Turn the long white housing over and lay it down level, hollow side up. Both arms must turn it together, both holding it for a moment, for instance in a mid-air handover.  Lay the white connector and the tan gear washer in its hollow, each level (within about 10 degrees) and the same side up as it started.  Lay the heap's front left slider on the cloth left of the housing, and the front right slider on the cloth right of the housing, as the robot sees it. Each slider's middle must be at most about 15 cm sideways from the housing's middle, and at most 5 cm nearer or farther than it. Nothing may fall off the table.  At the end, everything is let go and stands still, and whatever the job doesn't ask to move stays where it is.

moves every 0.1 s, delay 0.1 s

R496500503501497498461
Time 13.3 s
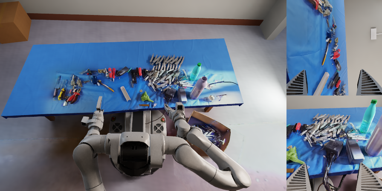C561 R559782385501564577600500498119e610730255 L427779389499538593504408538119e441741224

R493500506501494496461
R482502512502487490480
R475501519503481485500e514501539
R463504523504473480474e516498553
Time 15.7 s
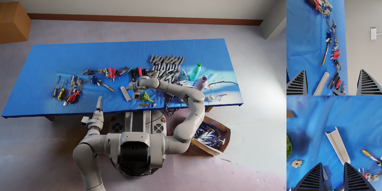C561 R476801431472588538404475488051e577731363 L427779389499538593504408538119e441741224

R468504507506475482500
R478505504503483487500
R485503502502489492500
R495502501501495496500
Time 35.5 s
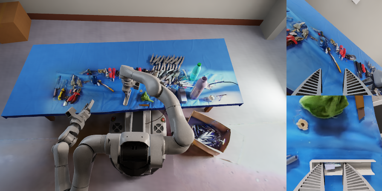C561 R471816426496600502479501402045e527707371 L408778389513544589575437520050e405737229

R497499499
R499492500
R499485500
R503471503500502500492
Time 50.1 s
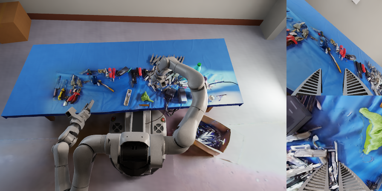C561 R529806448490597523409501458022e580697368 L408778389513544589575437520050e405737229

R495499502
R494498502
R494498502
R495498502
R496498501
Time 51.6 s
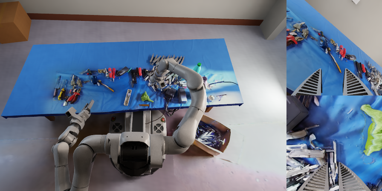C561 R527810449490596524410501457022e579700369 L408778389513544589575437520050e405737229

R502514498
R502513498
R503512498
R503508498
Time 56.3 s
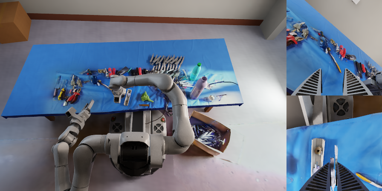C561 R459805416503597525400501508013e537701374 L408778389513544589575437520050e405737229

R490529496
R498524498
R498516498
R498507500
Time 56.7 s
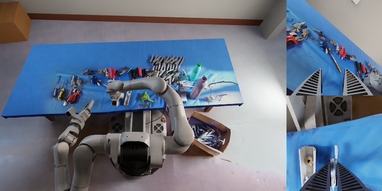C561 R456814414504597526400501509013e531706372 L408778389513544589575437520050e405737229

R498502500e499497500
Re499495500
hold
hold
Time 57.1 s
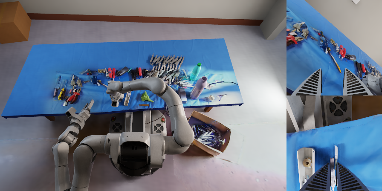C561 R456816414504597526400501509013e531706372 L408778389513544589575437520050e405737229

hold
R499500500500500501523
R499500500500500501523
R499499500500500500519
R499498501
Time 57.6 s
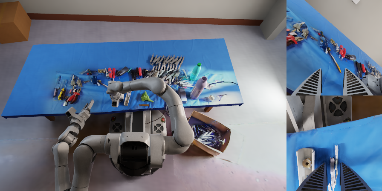C561 R456816414503597526400501509033e531706372 L408778389513544589575437520050e405737229

hold
hold
hold
R500493500
R500486500
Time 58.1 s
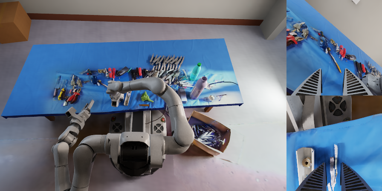C561 R456816414504597526400501510034e531705372 L408778389513544589575437520050e405737229

R501471500500500501488
R501458501500501501488
R516462507502505500495
R529473511502507499500e518468502
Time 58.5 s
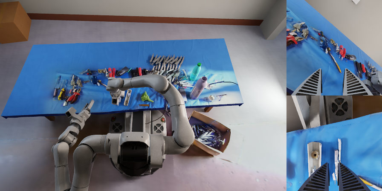C561 R460806415506596526401503512021e534699373 L408778389513544589575437520050e405737229

R545484516503511499500e524469501
R559492524505514497500
R563495523504515497500
R564496522503515497500
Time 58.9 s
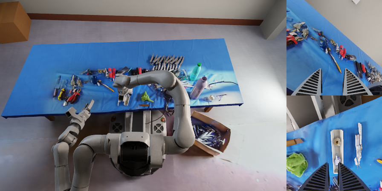C561 R479800420513595528404505527022e544689374 L408778389513544589575437520050e405737229

R565497521503516497500e525483497
R565497521503516496500e522482496
R562494523504515496500
R562496522504515497500
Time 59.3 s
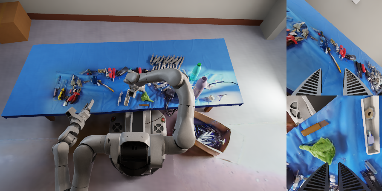C561 R506800427525593527413509548022e554683373 L408778389513544589575437520050e405737229

R563497520504515497500
R563497520504515497500
R563498520504515497500
R565498520503515497500e515495496
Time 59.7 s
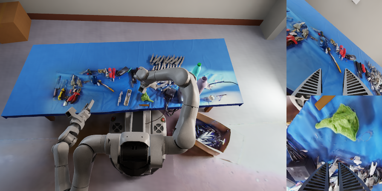C561 R532799434535590525425511565022e563682371 L408778389513544589575437520050e405737229

R555504517503513497500e508499498
R541507517503510498500
R523514510502506499500
R511519503
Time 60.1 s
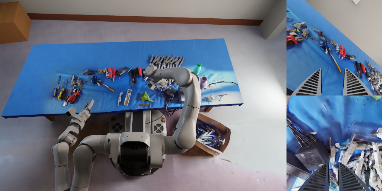C561 R552800440542588522437511577022e567682370 L408778389513544589575437520050e405737229

R503513500
R501506500
R501502502
R500502502
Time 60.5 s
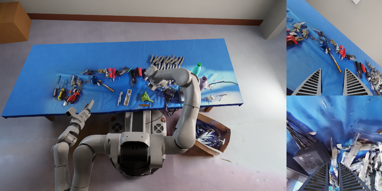C561 R554804440543588521438511578022e568685371 L408778389513544589575437520050e405737229

R500502501
R500502501
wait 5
R500505499
R499509497
R499512497
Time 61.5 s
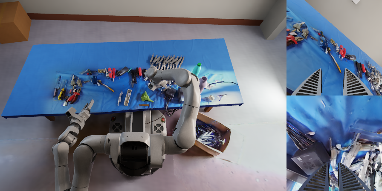C561 R554805440543588522438510578022e568686371 L408778389513544589575437520050e405737229

R499514497
R499514498
R500513499
R500512500
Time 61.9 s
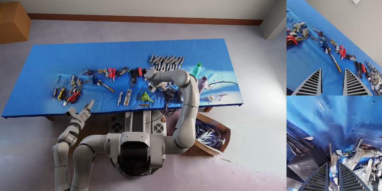C561 R553811440543588522438510578022e567689372 L408778389513544589575437520050e405737229

R500510500e494503502
R500508499e494502502
R498507499
R499505499
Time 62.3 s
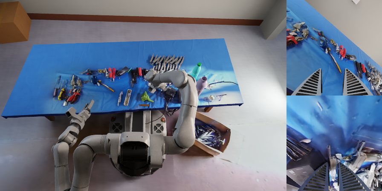C561 R554814440543588522438510578022e565690372 L408778389513544589575437520050e405737229

R499502498
hold
hold
R499500499499500500478
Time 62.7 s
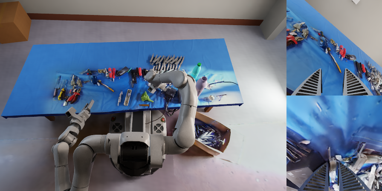C561 R554815440543588522438510578022e565691373 L408778389513544589575437520050e405737229

R499500499499500500478
R500501498499500500484
R500501498499500500484
R500501498500500500484
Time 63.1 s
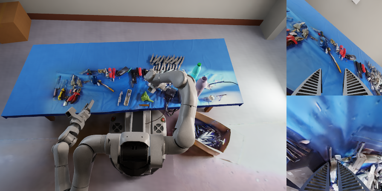C561 R554815440543588522438511578017e565691373 L408778389513544589575437520050e405737229

hold
hold
R500498500
R500497500
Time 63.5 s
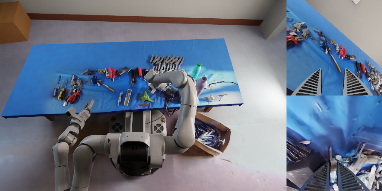C561 R554815440543588522438511578017e565691373 L408778389513544589575437520050e405737229

R499493500
R500489500
R500483502
R499480502
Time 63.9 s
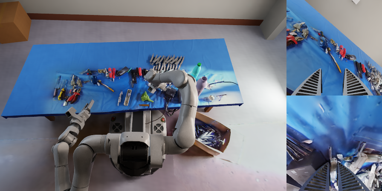C561 R554813439543588522438511578017e566689372 L408778389513544589575437520050e405737229

R497466502
R494454502500499500490
R479458499501494501490
R464469495501490502490
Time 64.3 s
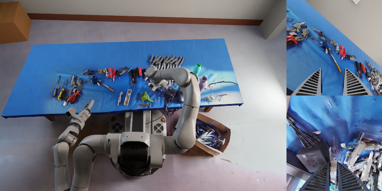C561 R554801438544587521438513577017e566681370 L408778389513544589575437520050e405737229

R448485487501486501490
R436496483502482501490e474485500
R430502480502480501490e470489501
R430501479501480501490
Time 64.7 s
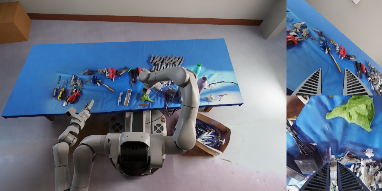C561 R535798431538588529424513563017e560675370 L408778389513544589575437520050e405737229

R430502479501479501490
R429503479501479501490
R429504478501480501490
R430505477501480501490
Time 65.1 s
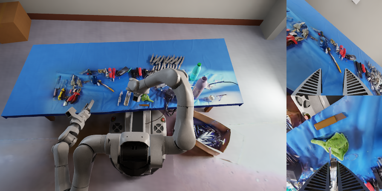C561 R509800423529588538409512540017e548674370 L408778389513544589575437520050e405737229

R442513479500483501490
R453520482500487501490
R470527490500493502490e488528506
R482530495500497502490e495533507
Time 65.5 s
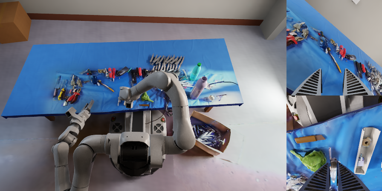C561 R491806417521587544403513521017e538678371 L408778389513544589575437520050e405737229

R491524496
R495516498
R498507501
R498502503
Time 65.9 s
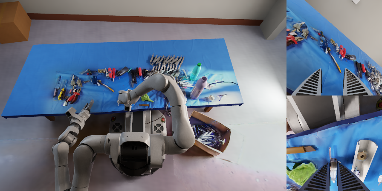C561 R488815415520588543403512520017e536687372 L408778389513544589575437520050e405737229

R498500503
R498500502
R498500502
R499500502
R499500501
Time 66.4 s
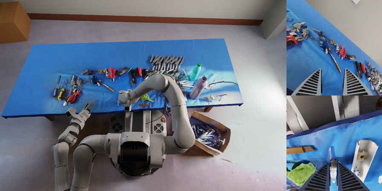C561 R488815416519588544403511520017e536687372 L408778389513544589575437520050e405737229

hold
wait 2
R500500500500500500516
R500500500500500500516
R500500500500500500514
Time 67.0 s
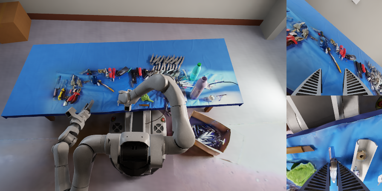C561 R487815416519588544403511520023e536687372 L408778389513544589575437520050e405737229

hold
hold
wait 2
R500494500
R500488500
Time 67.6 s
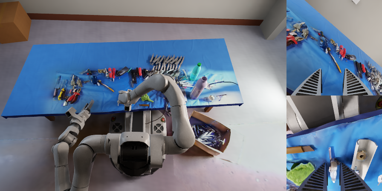C561 R487815416519588544403511520030e537686372 L408778389513544589575437520050e405737229

R501471500500500500520
R501458498500500500520
R508448493500499501511e524462493
R519445488e532456489
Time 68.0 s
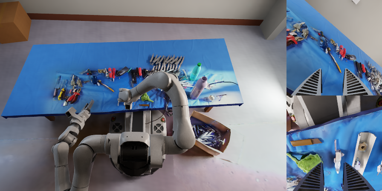C561 R491805415520588544403512520049e540679371 L408778389513544589575437520050e405737229

R524452487
R524460487
R516472489
R508479493
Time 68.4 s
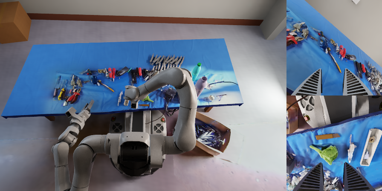C561 R502790410520588543403512520049e552666367 L408778389513544589575437520050e405737229

R500488497
R496493499
R494495499
R494495499
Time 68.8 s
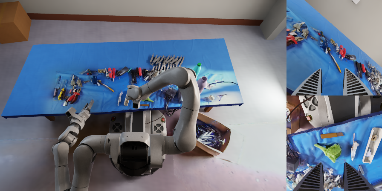C561 R504787409520588544403512520049e555662365 L408778389513544589575437520051e405737229

R494495499
R494496498
R496497499
R498498499
hold
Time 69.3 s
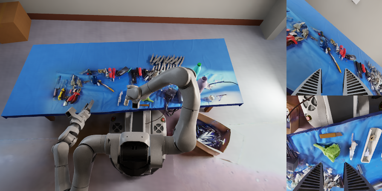C561 R503786408519588544403512520049e555662365 L408778389513544589575437520051e405737229

hold
hold
hold
hold
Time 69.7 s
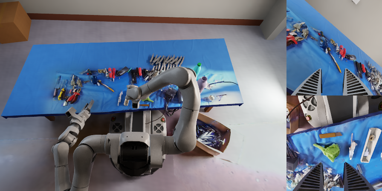C561 R503785408519588544403511520049e555662365 L408778389513544589575437520051e405737229

hold
hold
hold
hold
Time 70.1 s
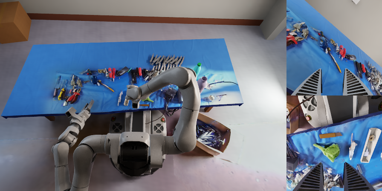C561 R503785408519588544403511519049e555662365 L408778389513544589575437520051e405737229

hold
hold
hold
hold
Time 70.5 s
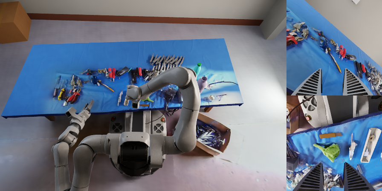C561 R503785408519588544403511519049e555662365 L408778389513544589575437520051e405737229

done
